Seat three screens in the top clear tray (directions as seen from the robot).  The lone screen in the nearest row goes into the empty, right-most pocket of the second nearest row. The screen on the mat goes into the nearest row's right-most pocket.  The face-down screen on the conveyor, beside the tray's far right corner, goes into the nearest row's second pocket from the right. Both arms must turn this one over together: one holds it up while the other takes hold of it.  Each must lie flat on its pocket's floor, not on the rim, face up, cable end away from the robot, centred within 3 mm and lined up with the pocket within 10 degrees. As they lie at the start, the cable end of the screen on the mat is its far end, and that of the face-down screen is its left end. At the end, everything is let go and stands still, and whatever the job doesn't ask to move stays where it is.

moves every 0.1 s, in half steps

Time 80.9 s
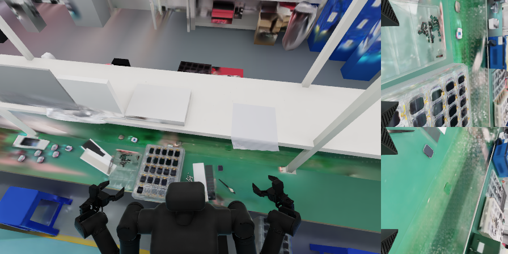C558 R603807349469559574592498540108e573781230 L383813346533558575592496462108e415791236

R483500515507486496460 L509492507505514513460
R466500529516472493460 L518484515511526526460
R453506538520464490460 L528484516512534532460
R447508541521462488460e544488511 L533486516512538535460e452468482
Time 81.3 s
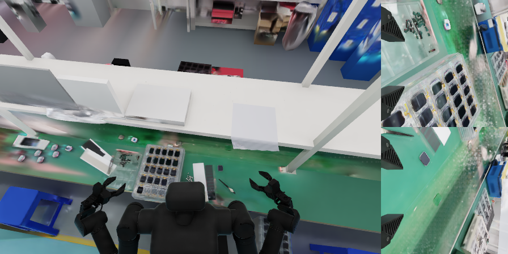C558 R596807355458553574581485557067e576782233 L387809349536559573582517446066e411789236

R441506542521458485475e557484517 L536488514514542538473e443462483
R437514535519454482485 L540492509513546541483
R433514535522450478494 L544494507514550543493
R427510538525446476500 L547494505515552545500
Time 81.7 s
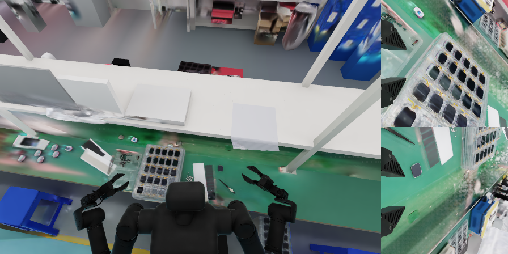C558 R583808362441549564553463577048e587781240 L395807351541563566549546426044e400783235

R428514536525444471500 L547498500514554547500
R427516534524444467500 L549502496513558548500
R430518530524444462500 L547508493513560548500
R430522528524442458500 L547512489513560548500
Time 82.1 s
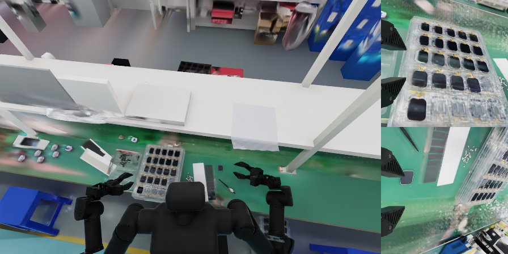C558 R568812368432556546506441581047e597783256 L405808351542572555495563422044e390779240

R435528524522440454500 L542516484511560549500
R440530520522442452500 L540518481511562549500
R448532519520444448500 L533520478508562549500
R452534517519444447500 L528522476508562549500
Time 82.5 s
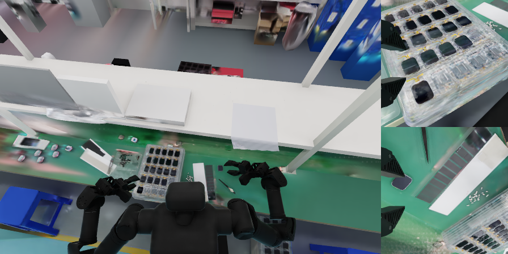C558 R556820372441575529452438562047e605780274 L412812347535583543440555442044e380773247

R462534518521446446500 L522524478507560547500
R468536517521450446500 L517524478506558545500
R476534519523454445500 L510522478505556544500
R481532518524456446500 L506522478504556542500
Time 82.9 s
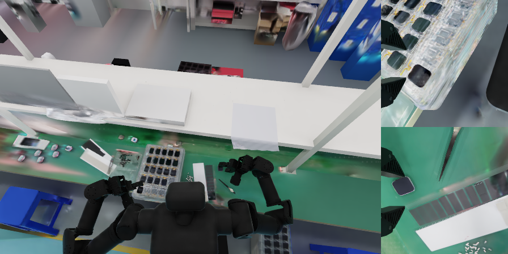C558 R552829375467591525413460530047e606778288 L414817342521591535408530476044e371767256

R487528517522462447500 L500520481503552540500
R490526515520466448500 L500518484504548537500
R489524513517470455500 L498516485503542533500
R492522514512476458500 L496516486501540530500
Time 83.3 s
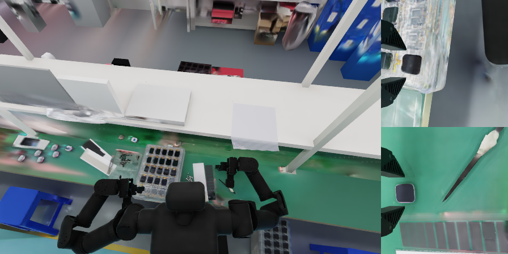C558 R552835378496594533400494506047e603779296 L413821339507595532401504509044e366761264

R493510509506486478500e496494528 L498508492499522517500e484474528
R488500503502494496500e505488513 L503502498499506503500
R504496502
hold
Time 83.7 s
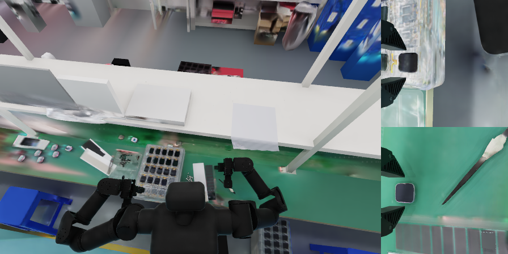C558 R551836378500594534400500502047e603778299 L413822339505595531401500515044e364758267

hold
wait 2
L500502500
L501506502
L504508502
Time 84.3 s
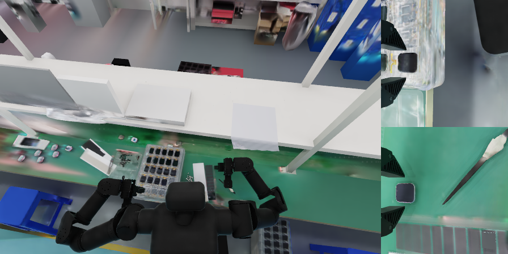C558 R551836378500594535400500501047e603778299 L413822339505595531401500516044e364758267

L502508503
L500506504
L500506504
L500508504
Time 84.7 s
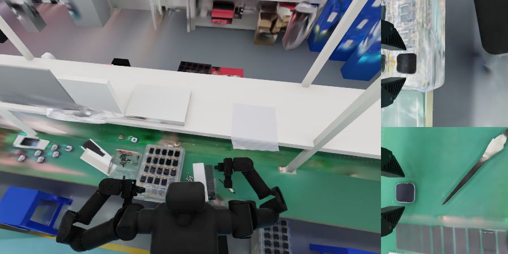C558 R551836378500594535400500501047e603778299 L413824339505595531401500516044e364759268

L500508504
L500508504
L500508504
L501508502498502501500
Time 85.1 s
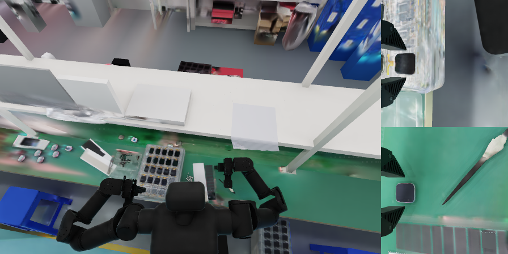C558 R551836378500594535400500501047e603778299 L414825340505595531401500516044e364759268

L499506503
L499506503
L499506503
L501506502
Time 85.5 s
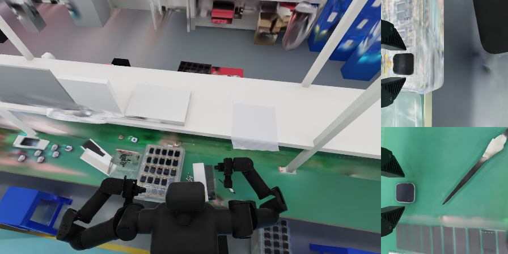C558 R551836378500594535400500501047e603778299 L414827340505595531401500517044e364758269

L499506503
L498506501
L498506501
L500506500
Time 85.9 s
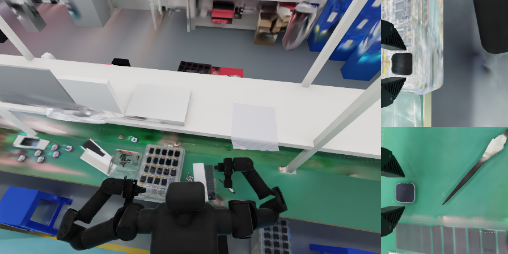C558 R551836378500594535400500501047e603778299 L414827340505595531401500517044e364759269

L500508500
L498508501
L500500500
L500500500
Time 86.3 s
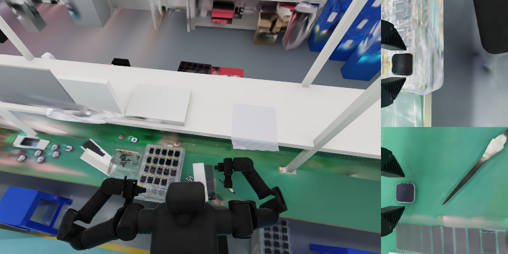C558 R551836378500594535400500501047e603778299 L414827340505595531401500517044e364759269

hold
hold
L498498501500500500485
L498496501500500500485
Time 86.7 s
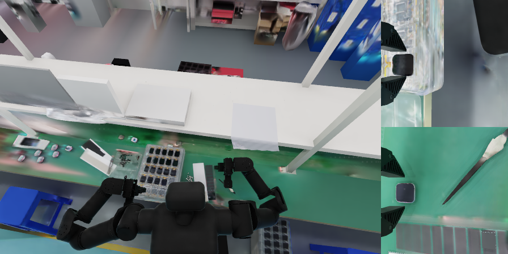C558 R551836378500594535400500501047e603778299 L414827340506595531401500516038e364758269

L498498501500500500489
L500500500500500500494
L500500500500500500494
L500500500500500500494
R499504503 L500500500500500500504
R499508505
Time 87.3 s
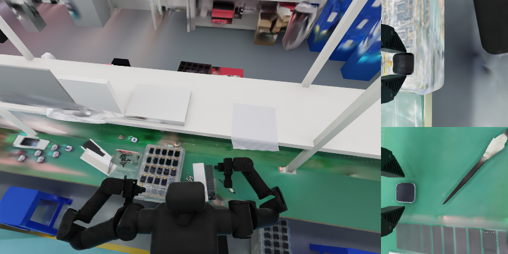C558 R551836379500594535400500501047e603778299 L414827340505595531401500516035e364758269

R500510504500502500500
R499508503
R499508503e507490508
R499510503497502499500e510488508
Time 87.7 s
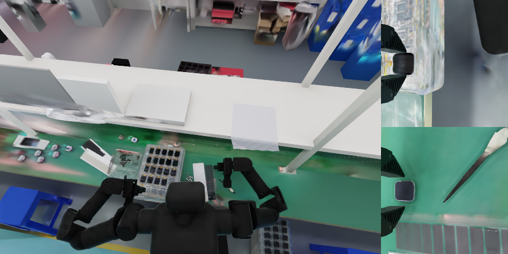C558 R550837379500594535400499502047e603778300 L414827340505595531401500516035e364758269

R505508504
R501508506
R501508506500502500500
R499508503
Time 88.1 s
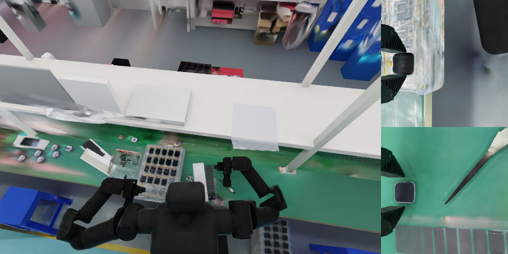C558 R551839381501594534400500503047e603777301 L414827340505595531401500516035e364758269

R499508503
R499510503
R499510503500502500500
R498510504
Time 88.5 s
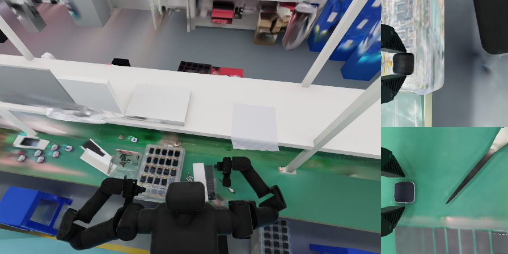C558 R551840382501594534400500504047e602778301 L414827340505595531401500516035e364758269

R499508503e503494505
R500508500e505494504
R503506501
R502508499
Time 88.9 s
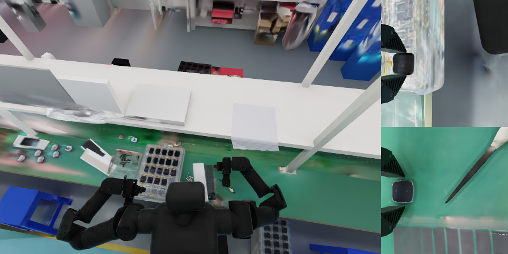C558 R551841382501594535400500504047e603777301 L414827340505595531401500516035e364758269

R500508500
R500510500
R499510498
R501510497
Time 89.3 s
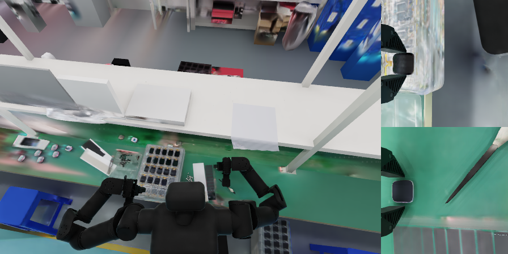C558 R551842382501594535400500504047e603778302 L414827340505595531401500516035e364758269

R500500500
R500500500
hold
hold
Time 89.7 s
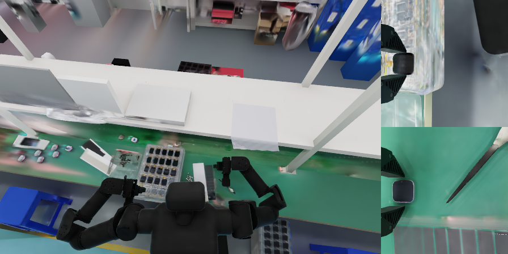C558 R551842383501594534400500504047e602778302 L414827340505595531401500516035e364758269

R500500500500500500482
R500500500501500502482
R502500499502500499486
R502502496500500500494
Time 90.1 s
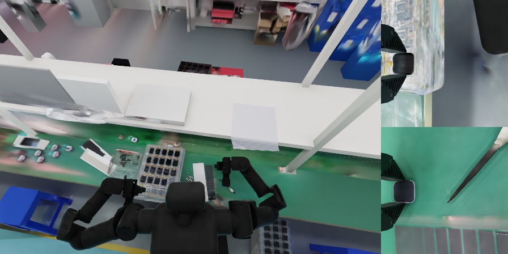C558 R550841383501594535400500504035e602778302 L414827340505595531401500516035e364758269

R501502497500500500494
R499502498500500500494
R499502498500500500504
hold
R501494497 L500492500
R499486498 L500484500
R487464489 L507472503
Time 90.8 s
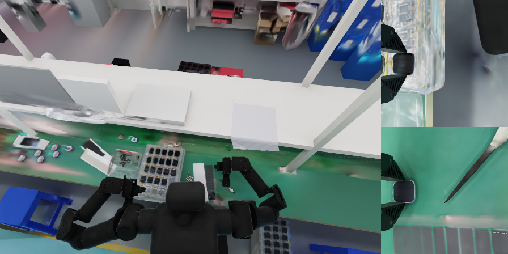C558 R550840381501594534400500504035e603778302 L414824340506595530401501516035e364757270

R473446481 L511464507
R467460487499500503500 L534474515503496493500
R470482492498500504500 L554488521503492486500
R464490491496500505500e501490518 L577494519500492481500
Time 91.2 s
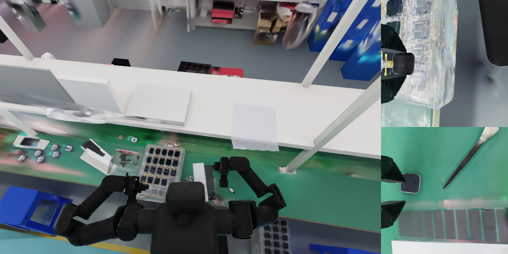C558 R544834378500595532400498505030e602777302 L423820343511594532401507512035e362754274

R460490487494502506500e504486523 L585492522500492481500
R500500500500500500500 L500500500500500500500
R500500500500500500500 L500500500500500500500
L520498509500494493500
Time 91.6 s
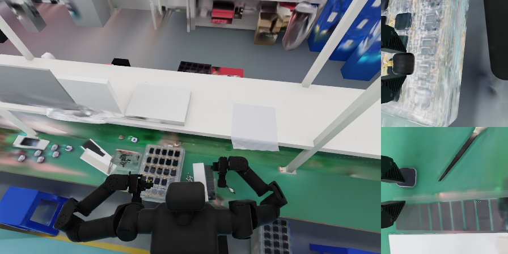C558 R542835376499595530400498506030e603775304 L429819345515594532401512509035e361752278

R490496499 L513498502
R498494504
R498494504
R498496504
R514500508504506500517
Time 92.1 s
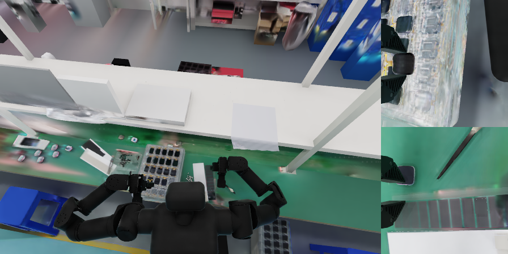C558 R542834376499595530400497507031e604776304 L429819345515593532401513509035e361751279

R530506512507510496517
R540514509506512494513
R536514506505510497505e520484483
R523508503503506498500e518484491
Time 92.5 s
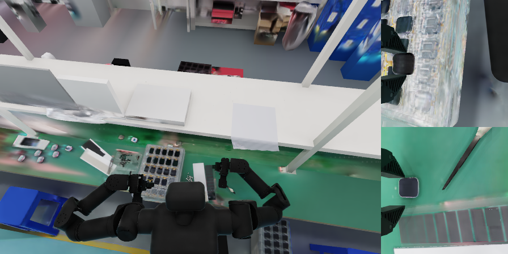C558 R548836379504594534401499514046e606774301 L430819345515593532401513509035e361751279

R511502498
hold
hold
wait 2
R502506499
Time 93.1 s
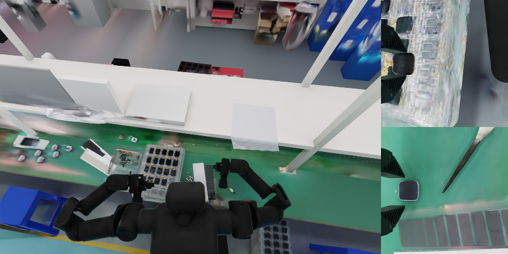C558 R549836378505594535401499514046e607773300 L430819345515593532401513509035e361751279

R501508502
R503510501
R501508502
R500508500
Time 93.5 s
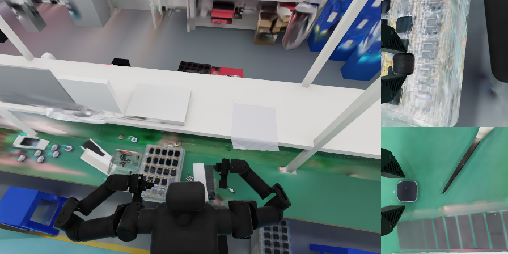C558 R549838379505594535401500514046e607773300 L430819345515593532401513509035e361751279

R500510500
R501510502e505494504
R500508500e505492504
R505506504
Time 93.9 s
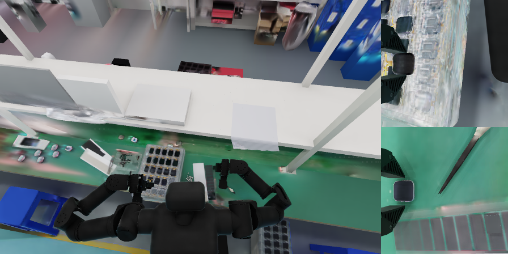C558 R549840378504594534401499514046e607773301 L430819345515593532401513509035e361751279

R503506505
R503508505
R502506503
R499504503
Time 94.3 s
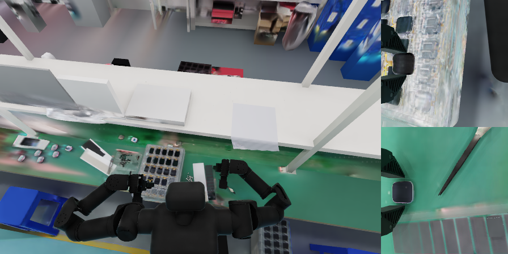C558 R550841379505594535401500514046e607773301 L430819345515593532401513509035e361751279

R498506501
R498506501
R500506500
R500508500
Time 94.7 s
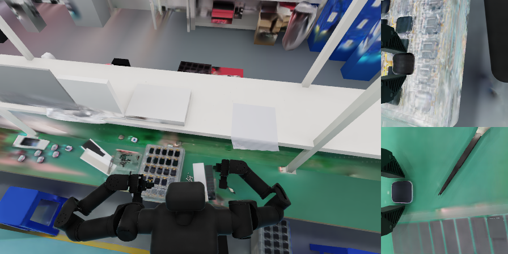C558 R550842379505594535401500514046e607773301 L430819345515593532401513509035e361751279

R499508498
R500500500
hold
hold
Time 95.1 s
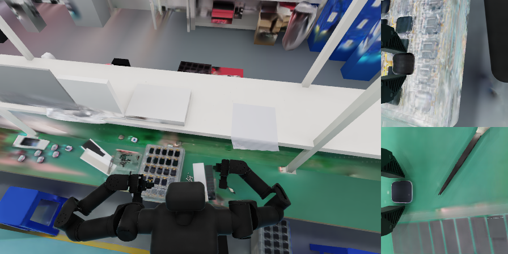C558 R550842379505594535401499514046e607773301 L430819345515593532401513509035e361751279

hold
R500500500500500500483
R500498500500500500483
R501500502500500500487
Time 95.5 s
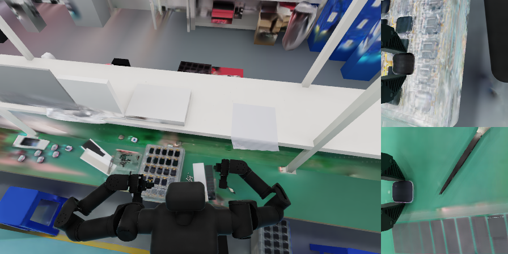C558 R550841380504594535401499514036e607773301 L430819345515593532401513509035e361751279

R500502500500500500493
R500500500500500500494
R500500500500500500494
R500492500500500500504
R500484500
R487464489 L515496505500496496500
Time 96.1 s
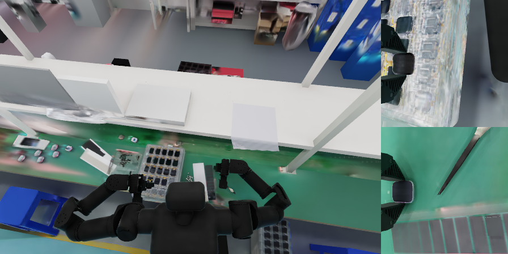C558 R549840378505594534401500514036e607773301 L430819346516593533401514508035e361749280

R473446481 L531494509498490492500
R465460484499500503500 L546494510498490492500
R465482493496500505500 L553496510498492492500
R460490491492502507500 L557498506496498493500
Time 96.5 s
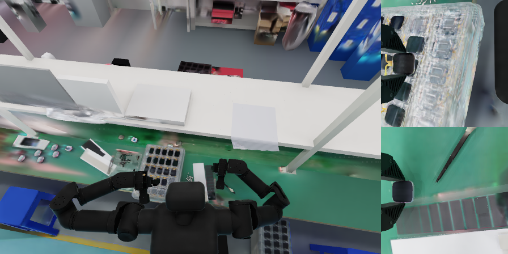C558 R543834375503595531401499515036e606774302 L441817349521592533402522500035e361730294

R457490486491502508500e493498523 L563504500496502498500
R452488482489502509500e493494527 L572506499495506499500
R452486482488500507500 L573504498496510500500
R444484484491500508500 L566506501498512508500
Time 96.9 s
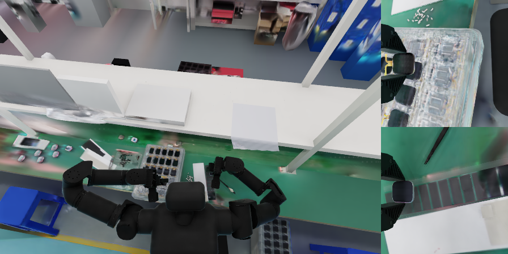C558 R534833370499597522402495517036e603775307 L454818350522593530402522503035e372713316

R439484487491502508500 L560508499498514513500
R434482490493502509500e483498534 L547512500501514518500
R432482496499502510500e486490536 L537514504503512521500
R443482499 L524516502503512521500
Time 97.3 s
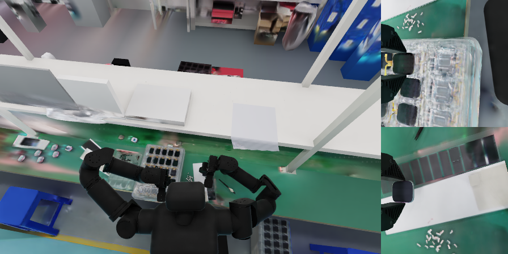C558 R521830368494598518402491519036e598776312 L463820350512595530401508512035e387709333

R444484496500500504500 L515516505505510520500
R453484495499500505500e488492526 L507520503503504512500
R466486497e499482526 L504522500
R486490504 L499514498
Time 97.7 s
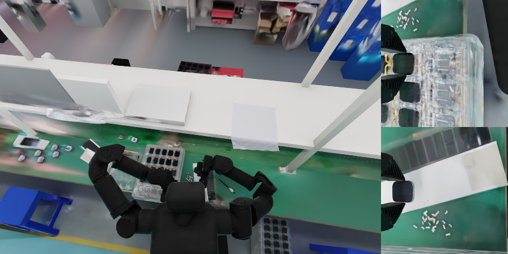C558 R513828367492598517403489519036e595775317 L465824351506595531401501515035e395710340

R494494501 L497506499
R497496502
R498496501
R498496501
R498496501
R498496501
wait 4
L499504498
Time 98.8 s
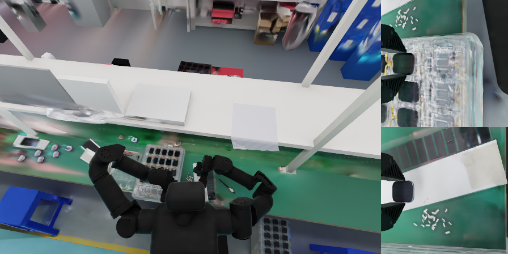C558 R513828367492598518403488519036e595775317 L464824351506595531401501516035e396711340

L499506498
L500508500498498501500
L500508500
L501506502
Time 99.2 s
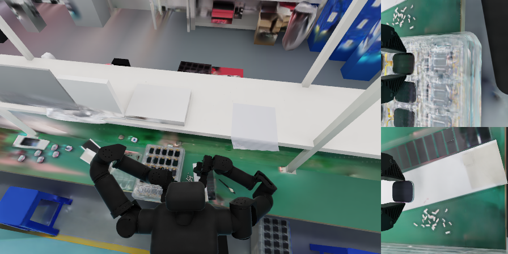C558 R513827367492598518403488519036e595775317 L464826350505595530401500515035e396712341

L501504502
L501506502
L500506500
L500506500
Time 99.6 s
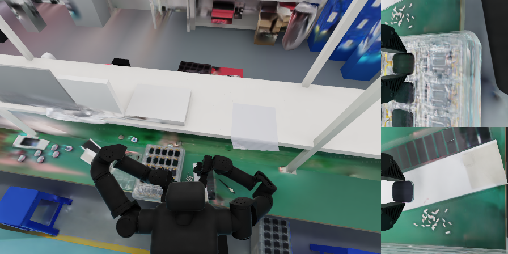C558 R513827367492598518403488519036e595775317 L464827350505595530401500515035e397712341

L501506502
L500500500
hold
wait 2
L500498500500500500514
